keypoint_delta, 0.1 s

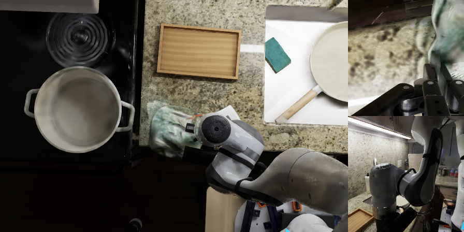R 105 1383 45, 0 100 0, -98 0 21, 9. Camera 1400, 0 100 7, 100 0 0

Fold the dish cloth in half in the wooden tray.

R502486518490501504507501495
